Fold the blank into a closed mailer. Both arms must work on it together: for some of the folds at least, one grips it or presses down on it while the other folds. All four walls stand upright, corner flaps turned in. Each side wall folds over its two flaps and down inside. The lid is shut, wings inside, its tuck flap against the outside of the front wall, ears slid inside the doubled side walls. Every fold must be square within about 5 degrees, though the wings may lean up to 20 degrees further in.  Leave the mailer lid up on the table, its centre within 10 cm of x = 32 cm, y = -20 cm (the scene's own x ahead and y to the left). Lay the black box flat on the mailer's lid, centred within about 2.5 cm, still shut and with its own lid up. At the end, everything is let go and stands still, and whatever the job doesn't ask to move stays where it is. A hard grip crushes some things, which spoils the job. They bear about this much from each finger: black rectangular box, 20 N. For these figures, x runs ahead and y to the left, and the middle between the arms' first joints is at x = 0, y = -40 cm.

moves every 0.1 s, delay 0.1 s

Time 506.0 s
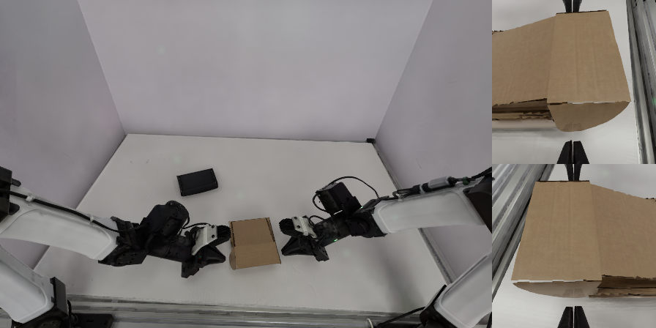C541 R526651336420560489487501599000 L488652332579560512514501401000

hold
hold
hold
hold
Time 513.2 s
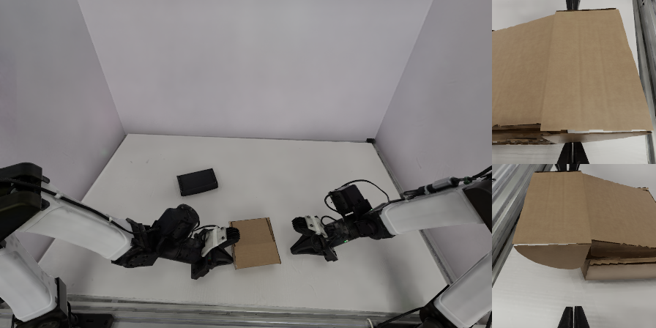C541 R532654337417554489489503599000 L492655333579560512515500401000

R486500494501497505500
R484500492500498504500
R484501490498498502500
R488502492
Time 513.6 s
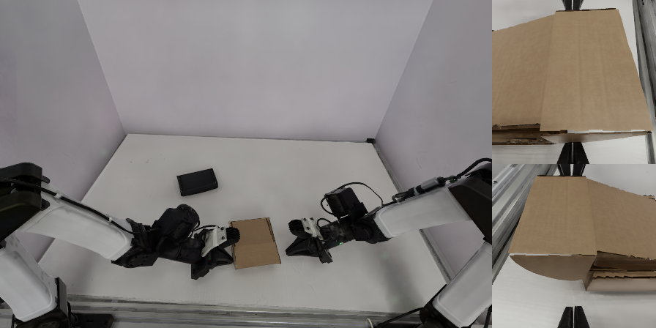C541 R527653337415551488486499599000 L492655332579560512515500401000

R491504494
R493503496
R493503497
R493503498
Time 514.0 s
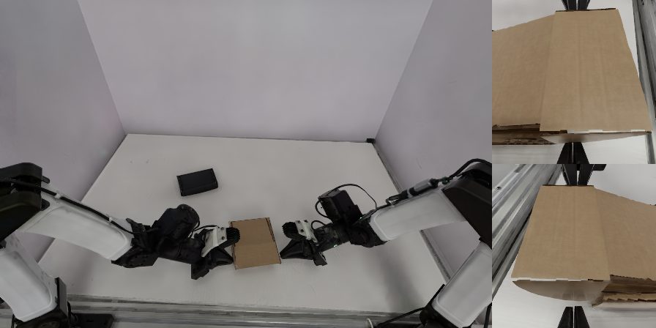C541 R524653335415551487485500599000 L492655332579560512515500401000

R492503498
R495502499
R497501500
R499500502
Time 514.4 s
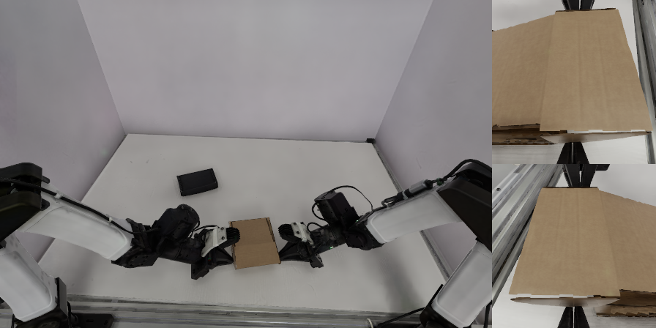C541 R522654334415551487486501599000 L492655332579560512515500401000

hold
hold
hold
R503500501
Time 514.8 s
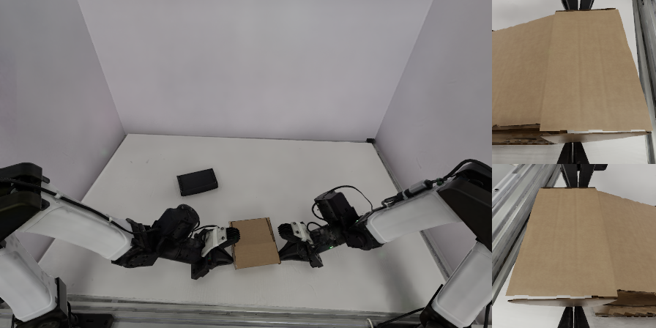C541 R522654335415551488486501599000 L492655332579560512515500401000

R506500501
R507500501
R506500502501500494500
R506500504502500488500
R506498507503500483500
R505496507504500481500
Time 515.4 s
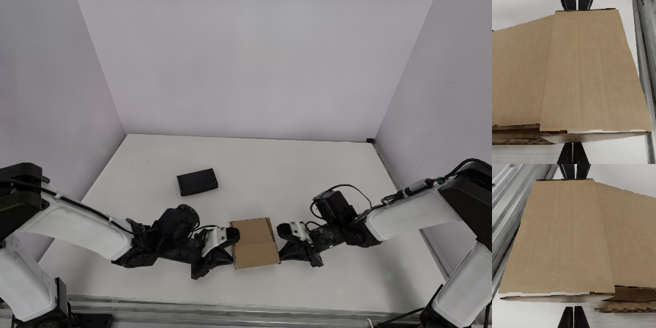C541 R522654337419557489488502599000 L492655332579560512515500401000

R507499501503499485500
R509503496501499489500
R511505494500499493500
R508501496500499496500
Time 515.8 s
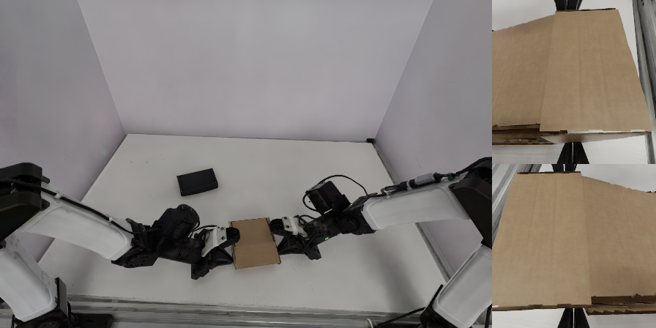C541 R523654338426566490489502599000 L492655332579560512515500401000

R505498497
R504496498
R502495499
R501496500
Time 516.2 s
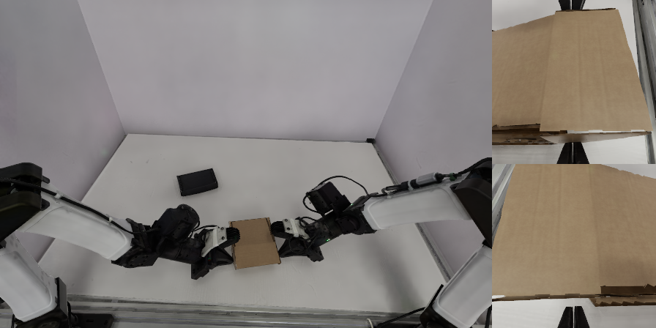C541 R524654337427568489488503599000 L492655332579560512515500401000

R500497500
hold
hold
R501501500500503506500 L501499500
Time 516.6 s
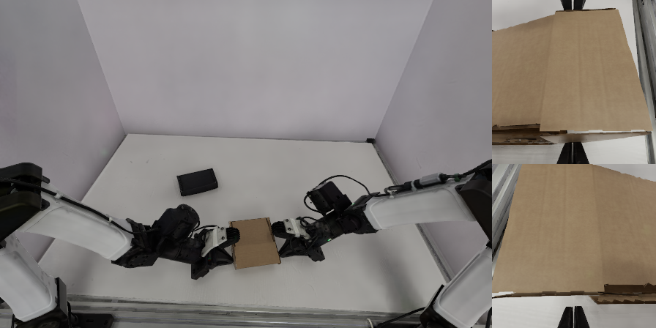C541 R524654337427568489487502599000 L492655332579560512515500401000

R503504500499505512500 L502499500
R505507497499507518500 L502499500
R506508496496508521500 L502499500
R500504499497508523500
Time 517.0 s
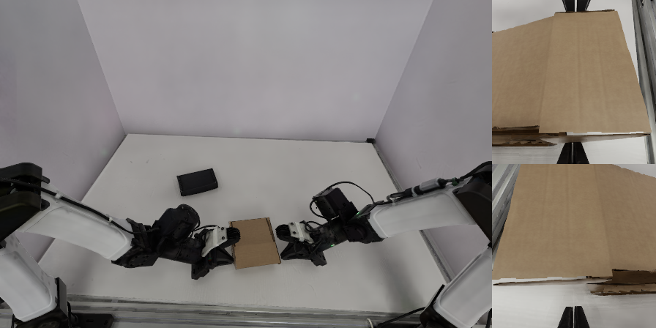C541 R527657335421561493492501600000 L492655332579560512515500401000

R494501501498507523500
R492501501499506521500
R492499500499506520500
R492497501500506519500
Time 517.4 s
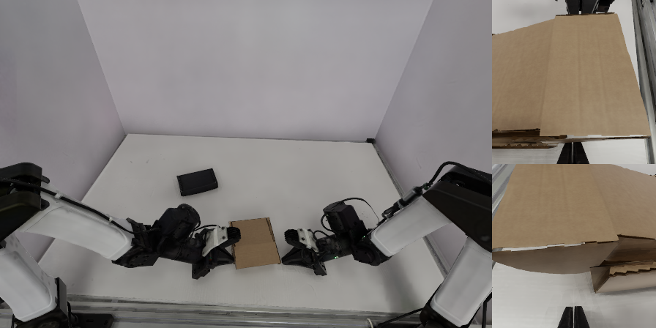C541 R526661335412548499499501600000 L493655333579560512515500401000

R493497500500505519500
R495494499501503516500
R497490498501502512500
R498487497501500509500
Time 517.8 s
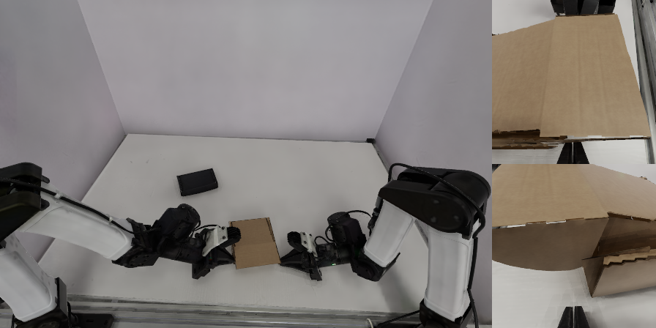C541 R524663337407537504505501600000 L493655333579560512515500401000

R499490495500499506500
R502496493498499503500
R502500492497499502500
R503502493497499501500
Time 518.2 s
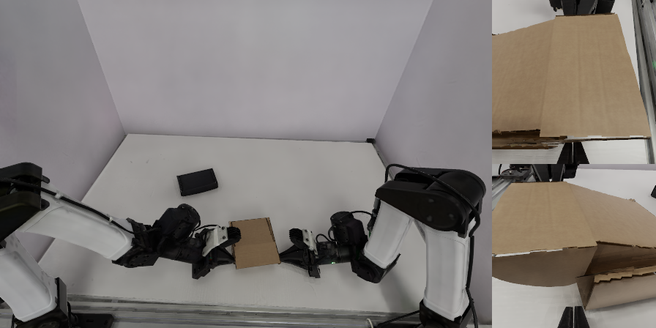C541 R524659337406532505505499600000 L493655332579560512515500401000

R502502495
R501502497
R500502498
R500502499
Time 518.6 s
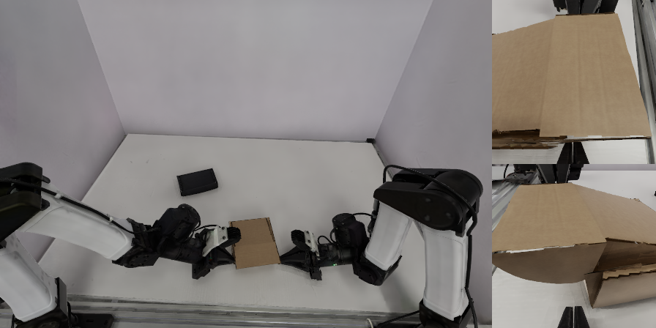C541 R524659336405531504504501600000 L493655332579560512515500401000

R501502500
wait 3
R496502500 L492499499
R491502500 L483497497
R487502500 L475489503500500502500
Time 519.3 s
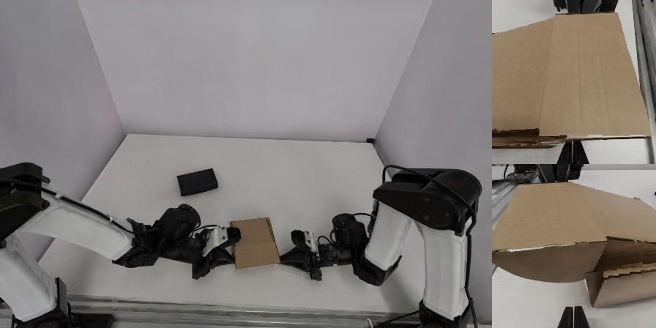C541 R524660335405532503503502600000 L492655332579561512515500401000

R484501502 L469481507500500504500
R486498507502503501500 L465476513500500506500
R490497510502503501500 L465478513499501508500
R493496514502503501500 L478484519494500507500
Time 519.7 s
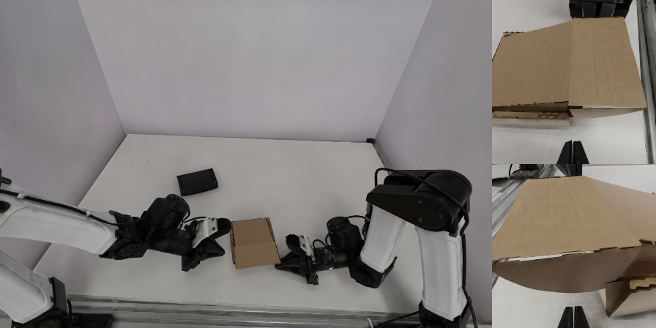C541 R521662333406533501502503600000 L484648337576563515519501402000

R494495518503503501500 L489490525489497505500
R493496521503503501500 L497496530485494504500
R494498522 L500501531483492504500
R495499524 L501502531481491504500
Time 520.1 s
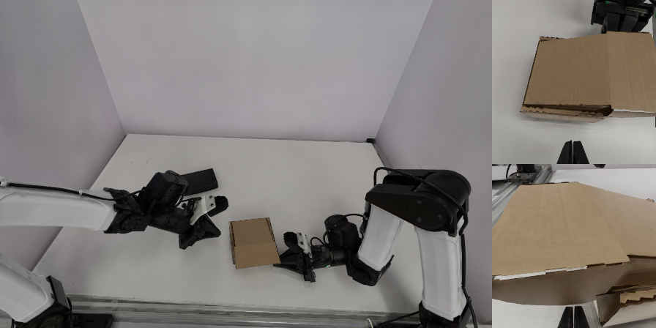C541 R519660336405532502502502600000 L484644348573567515525494403000

R496500524 L502499532481490503500
R496501522 L502497533481489502500
R496502520 L501498532481489502500
R497502516 L498500520484492501500
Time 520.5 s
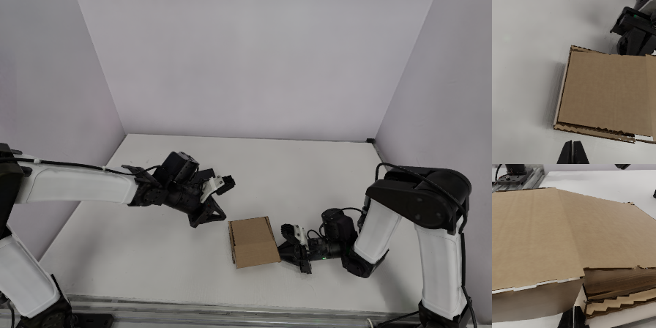C541 R518660341405531503504502600000 L487642360570571513536481409000

R497502515 L497501516485493501500
R496501514 L497501513486494501500
R496500515 L499499516487494501500
R496499514 L498499515489495500500
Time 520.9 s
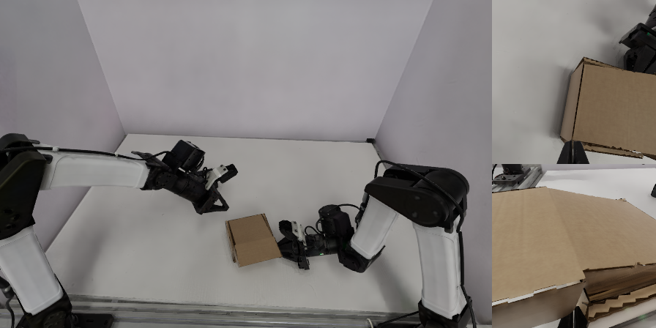C541 R517661344405532503504503600000 L488641366568573511543472414000

R496500515 L495500506491497500500
R496500516 L494502500493498500500
R496500518 L494502497495499500500
R496499517 L496500498496500499500
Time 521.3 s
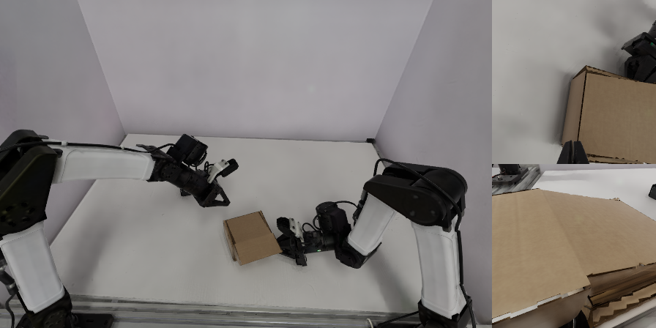C541 R516661347405532503504503600000 L488642368567574509546469417000

R496499516 L496500499497500499500
R496500515 L496500499497500499500
R497500515 L497499500
R498500512 L498499500
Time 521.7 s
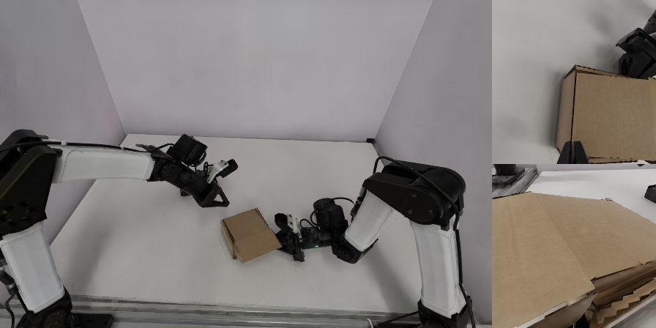C541 R515661349405532503504503600000 L488642368567574508546467418000

R499499510 L499499500
R499499508
R499499508
R499498508
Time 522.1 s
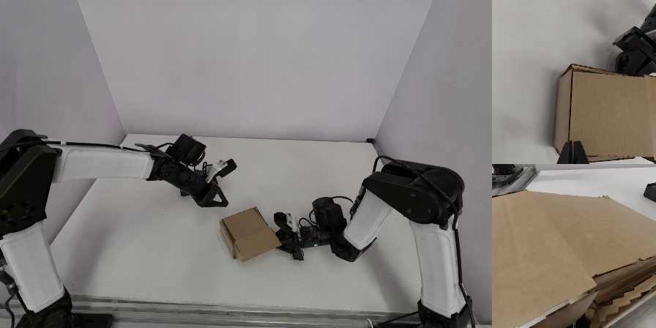C541 R515661350405532503504503600000 L487642368567574507546466418000

R499498508
R499498507
R500499504
hold
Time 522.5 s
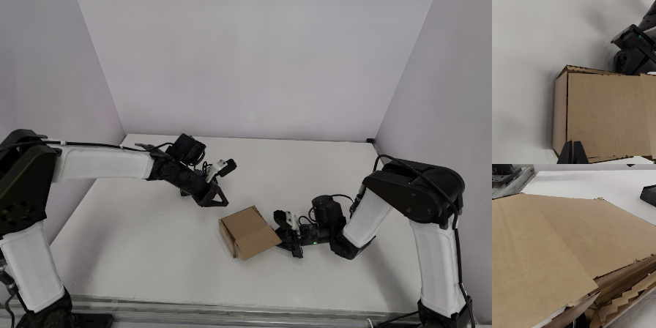C541 R515660352405532504504501600000 L487641368567574507546466418000

hold
hold
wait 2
R509500499 L509507504
R518501498499501500500 L518513508
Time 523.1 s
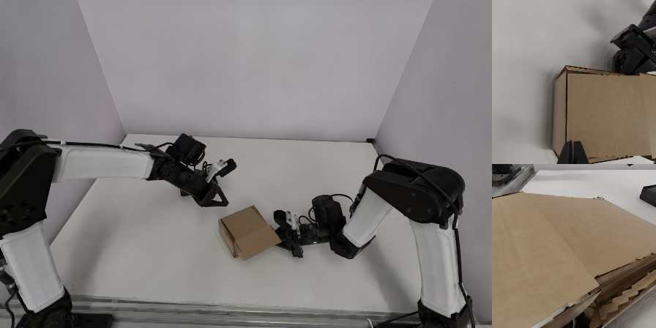C541 R515661352405532504504501600000 L487641368567574507546466418000

R527501496499502500500 L527519512
R532501492499502500500 L532522512501499500500
R523495489501508500500 L525514508
R513488489503514501500 L518504504503499499500
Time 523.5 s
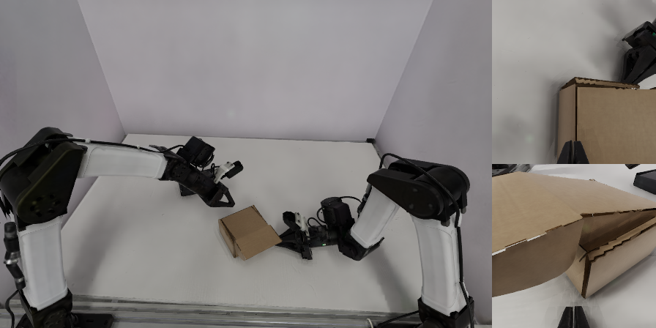C541 R524664351406535506509506599000 L494649372566575505547464419000

R506483490505520501500 L510497502504499498500
R503481495505525501500 L507496502504499498500
R503479499505529502514 L506500501503499499500
R504478504505531502512 L505504500
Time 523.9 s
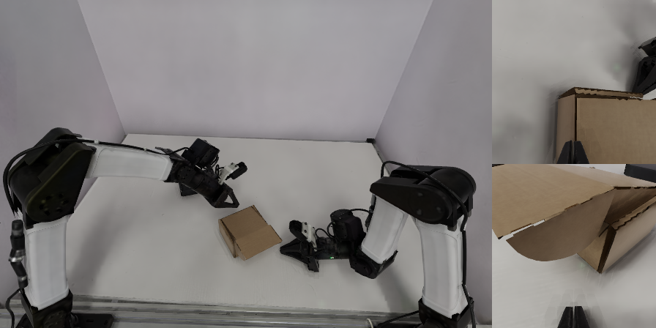C541 R526664345410538521524504597002 L495648373567574507547464419000

R506477506504533503510 L504507499
R508477508504534503500 L503511497
R507477509504535503500 L502514496
R506479510503535504500 L501518495
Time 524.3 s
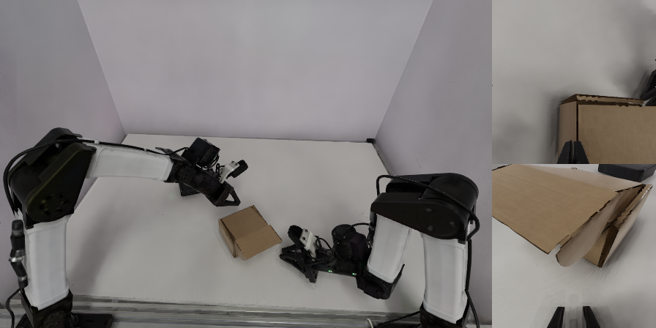C541 R526662342419541542546501589013 L496648374568572509547465419000

R505480511503535504500 L500518494
R508485511501535503500 L499517493
R509487510500535502512 L499515492
R508486511500535502512 L499514492
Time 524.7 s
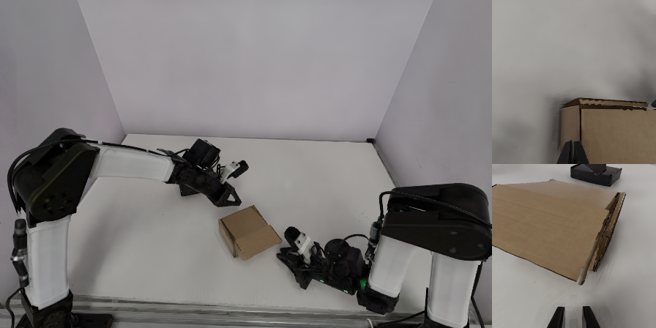C541 R524659341431540560565499576016 L496649375569572509547466419000

R507486510500535502508 L498514491
R509489508500535502500 L498513492
R512492507500535501500 L499508495
R513493505500535500500 L500502500
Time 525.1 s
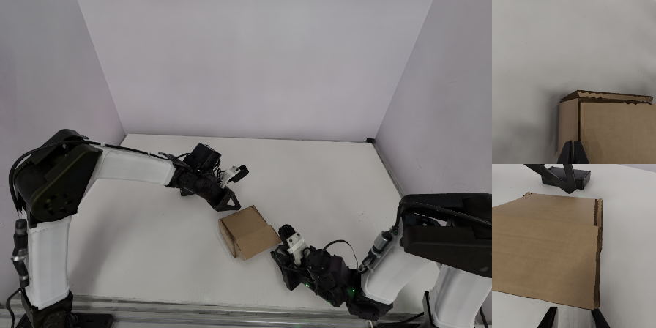C541 R521656342448540575582499557024 L496652372567574508548466419000

R515492505501528500500
R516492505502520501500
R519493505503514501500
R515493504503510501500
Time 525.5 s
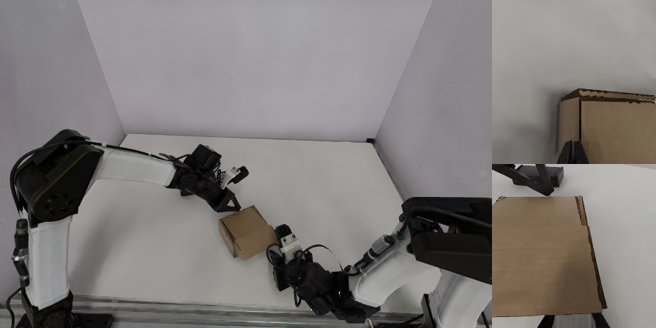C541 R522657342462542583591498542024 L496652372567574508548466419000

R511491503503507502500
R508490502503506503500
R506490502503505503500
R505494501502504502500
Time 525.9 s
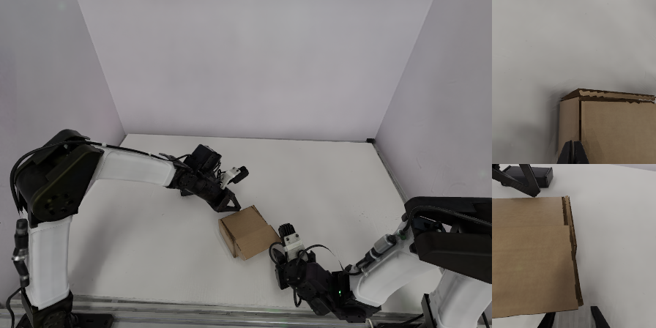C541 R524655343466540585593499537024 L496652372567574508548466419000

R504498500
R503501499
R501501499
R500502499
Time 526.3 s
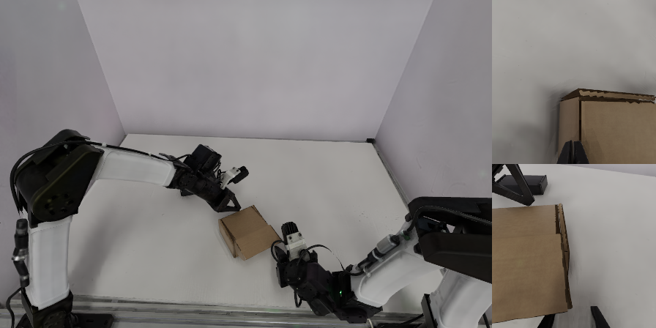C541 R524654343468539586594499535024 L496652372567574508548466419000

R500502499
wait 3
R503503501502499500500 L501498499
R506505502504499501500 L501496498
R502504506504499501500 L502496497
R496502511503499501500 L502497496
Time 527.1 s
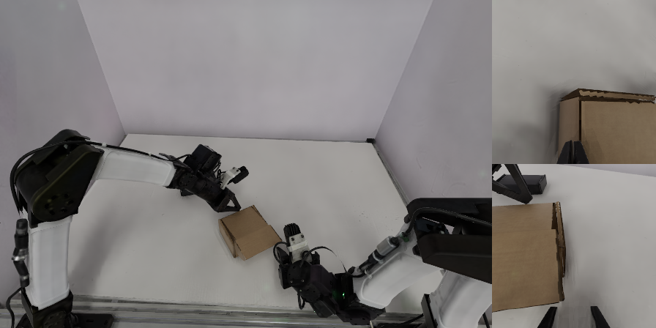C541 R526656343467538587593499536024 L496652372567574508548466419000

R491498514502500501520 L502498497
R490497516502500502520 L502500497
R489499513501499501513 L501500498
R488499510 L500501499
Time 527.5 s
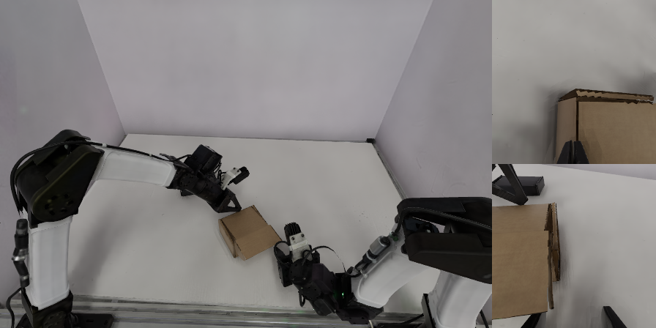C541 R526656346468536588594498535043 L496652372567574508548465419000

R489498507 L500503499
R492498507 L501502499
R494498507 L500503499
R497499508 L500503498
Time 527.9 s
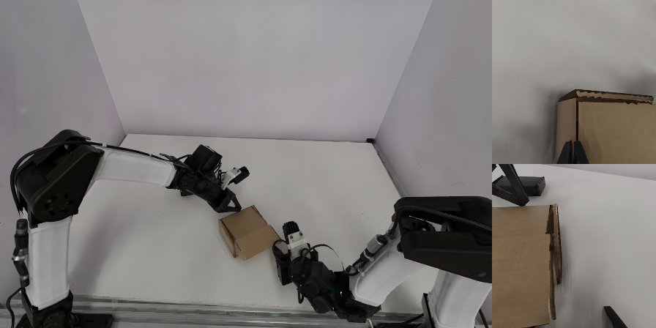C541 R526656346467536587593498536044 L497652372567574508548465419000

R498499508 L500503498
R499499508 L500503498
R501500507 L500503498
R501501505 L500503498
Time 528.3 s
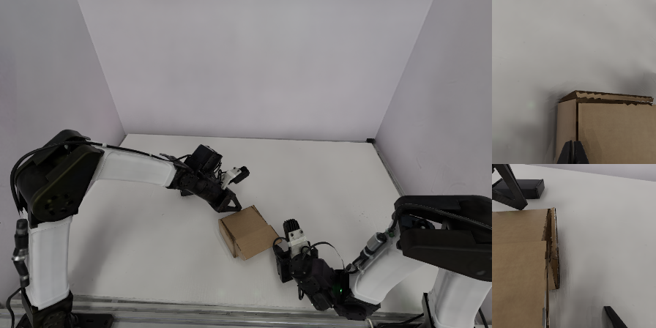C541 R526655347467536587594499535044 L497652372568573508547466419000

R500501504 L499504498
R499500504 L498504498
R498500504 L498504498
R498500504 L498503499
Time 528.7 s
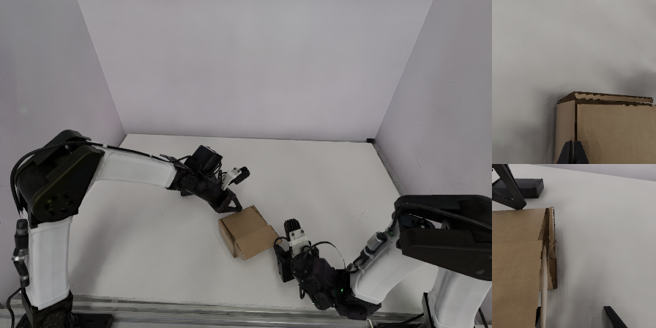C541 R526655348467536587593499536044 L497652372568573509547466419000

R498500504 L498503498
R499501503 L498502498
R499501502 L498502498
R499502500 L498502498
